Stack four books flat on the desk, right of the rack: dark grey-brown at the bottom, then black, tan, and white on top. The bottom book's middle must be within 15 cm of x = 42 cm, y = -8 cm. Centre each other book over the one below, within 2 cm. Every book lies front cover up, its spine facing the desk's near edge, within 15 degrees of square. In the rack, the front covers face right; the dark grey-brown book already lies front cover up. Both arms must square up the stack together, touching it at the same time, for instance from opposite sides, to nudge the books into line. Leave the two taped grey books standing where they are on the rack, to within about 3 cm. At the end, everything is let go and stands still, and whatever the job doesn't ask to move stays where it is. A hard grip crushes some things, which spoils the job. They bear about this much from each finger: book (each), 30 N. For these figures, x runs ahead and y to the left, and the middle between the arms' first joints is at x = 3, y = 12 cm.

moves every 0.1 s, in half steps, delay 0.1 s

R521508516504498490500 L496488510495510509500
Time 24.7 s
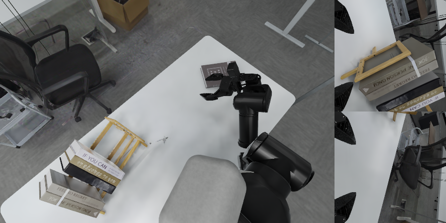C569 R541700363425559529538502593093e590690269 L403698193470558576593502535092e503679136

R541516532506496481500 L495478520489518517500
R566524549507494471489e581468539 L493468531483528528500
R582530559508494464489e598456544 L492460539480534533500e465470455
R591536561511492458484 L491456543480538536500e455464451
R586538560510490460489 L492458541478538536500
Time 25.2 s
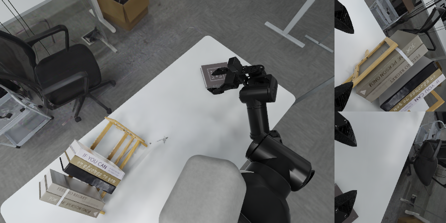C569 R557706376440574531531485594082e603684277 L401689201473561574595529510092e496675130

R589536562510492460487 L490458540478538536500
R591534564510492460491e556450540 L489454542478538536500
R589536562510492460487e551450539 L489456542478538536500
R592536562511492458490 L488456543479538538500
R591536561510492460486 L486456542479538538500
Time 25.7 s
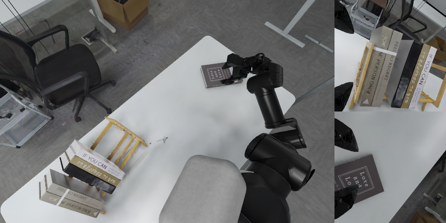C569 R579714393467587536515467593064e615673287 L398678212476567570577557471092e480667123

R589536562510492460490 L486456542478538536500
R591534564510492460487 L488458543478538536500
R589536562508492459491 L489460544477540534500
R589534562510492460487 L497472551476542527500
R586534563510492460490 L500482557474544522500
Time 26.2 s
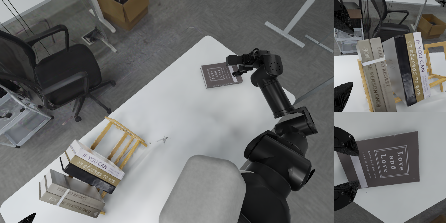C569 R602721410497590544493456589047e619663296 L396668223479574564541566438092e460655122

R589532562510492460486 L507494561471546517500
R588532564510492460490 L510500563469546513500
R580530557508492464488 L510502566468546511500
R570526551507494469492 L509504565468546511500
R550518535505496477493 L510506563467546513500
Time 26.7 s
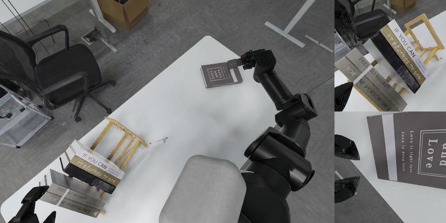C569 R624729425523582553472454584030e617656306 L399667240494586550502550413092e435628132

R531512523504496484500 L508508562465546511500
R513504512503498494500 L507508561464548513500
R503500503 L506510559464546513500
R499498501 L505508556468542511500
L504506555474538511500
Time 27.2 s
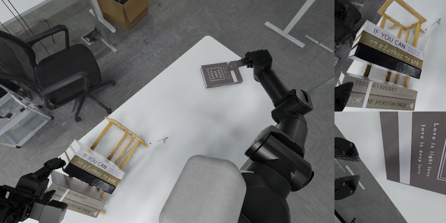C569 R627730428527580554468454583027e614655309 L402668255500597524460522411092e422595158

L503504541482526508500
L504502528489516503500
L501502511494508500500
L499502504
hold
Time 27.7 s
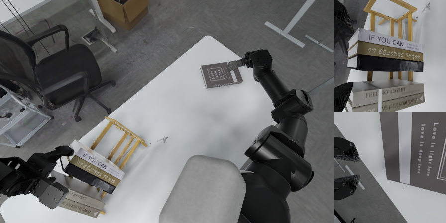C569 R627730428527580554468454583027e614655309 L403668261499599515448513416092e421588176

hold
hold
R500514500499500499500 L501502499499500501485
R501530499 L504504498499500501485
R498544496497500497500 L507504498500500500467
R500552494 L506504497500500500474
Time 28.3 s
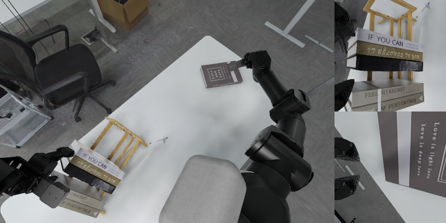C569 R628735428528580554468455583027e612656311 L404669261499599515447512416075e421588175

R498552496497500497500 L503504497501498501463
R500552494 L504506498501498501474
R497540497496500499500 L504508498500500500474
R500530497 L503512497500500500484
R499512501 L501512499500500500491
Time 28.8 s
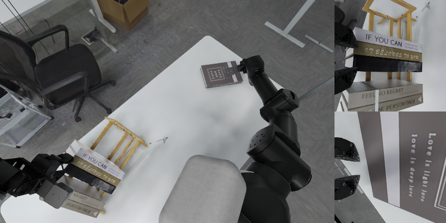C569 R628746427529581552467458584027e605659313 L404670261498599515448512416032e421588174

R499506499 L501512499
L500508500
L500504500
hold
hold
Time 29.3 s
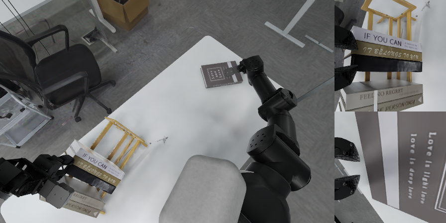C569 R628746427529581551467458585027e604659314 L405672261499599515448512416029e421589174

L500506500
L499508499
L500508497
L501506499
L500508500
L500510500
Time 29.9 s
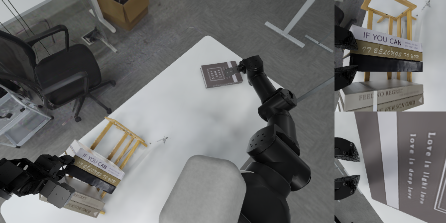C569 R628746427529581551467458585027e604659314 L405673261499599515448512416029e421589174

L500506500
L500504500
L500506500
L499510499
L500500500
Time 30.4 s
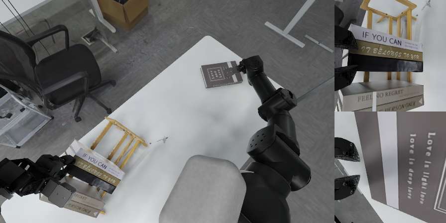C569 R628746427529581551467458585027e604659314 L405675261499599515448513416029e420590175

L500500500
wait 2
L497502497
L496502496
L495502493
L494502492
L492502490
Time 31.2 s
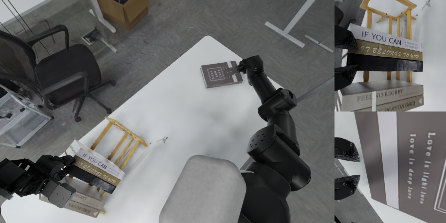C569 R628746427529581551467458585027e604659314 L404675261499599515448513416029e420590174

L492502490497500503500
L492502490
L492502490
L492502490496500502500
L491502489
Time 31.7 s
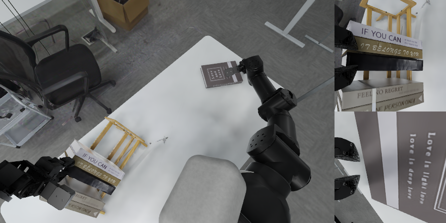C569 R628746427529581551467458585027e604659314 L404675259498599514447511416029e420590175

L491502492
L494504495486498509500
L496504496477498517500
L501506501473502518500
L501506499472502515500
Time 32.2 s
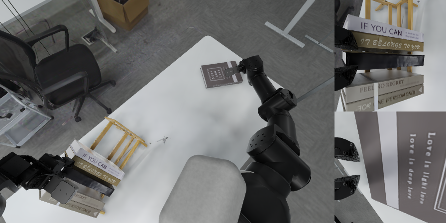C569 R628746427529581551467458585027e604659314 L402675258489599500448494415029e422587181

L501500501477500514500
L500496503482500511500
L500496503488500508500
L497498497494500503514
L494500495499500501514
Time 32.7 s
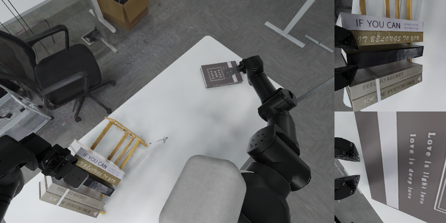C569 R628746427529581551467458585027e604659314 L403675258481597486448478417031e424584190

L493500493500500500511
L494500492500500500505
L493500493
L494500495503500500512
L494498495503500500512
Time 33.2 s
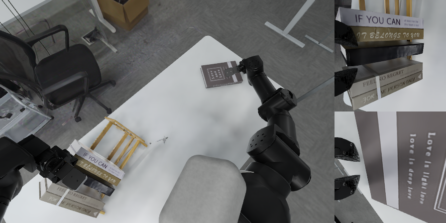C569 R628746427529581551467458585027e604659314 L401676257481597487448478417045e423585189

L495498493501498499509
L495498493
L494498495
L494500497503500500500
L496504499504500498500
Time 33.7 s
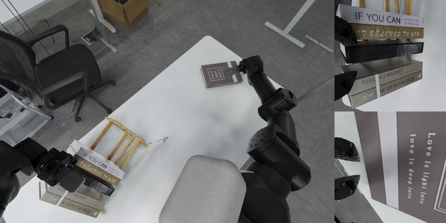C569 R628746427529581551467458585027e604659314 L401676255482598487448480417053e423585187

L499506499506500497500
L500506500
L500508500506500497500
L501508501506500497500
L500508500506500497500
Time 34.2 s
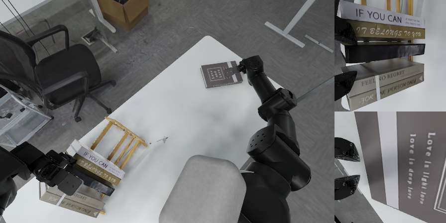C569 R628746427529581551467458585027e604659314 L400677255484598492448484416053e422586185

L501508501
L500508500504500496500
L501508501504500496500
L499508501506500497500
L499506501506500497500
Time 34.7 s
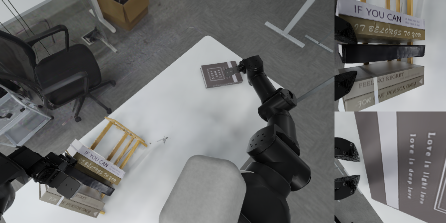C569 R628746427529581551467458585027e604659314 L400679256487599495448489416053e421588183

L500506500
hold
hold
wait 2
R490500499 L500506503504500498500
R483500498 L500514503506500497500
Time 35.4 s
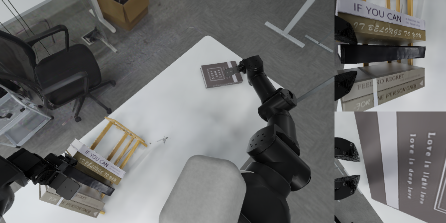C569 R628746427529581552467458584027e603659314 L400680256488599498447492415053e420589182

R470500497499498499500 L501524501507500495494
R462500497497496497500 L503528503508500494494
R445500504494492495507 L503526503507500495488
R438502506493488493507 L503522503506500497491
R427500509493486493508 L503512503503500497485
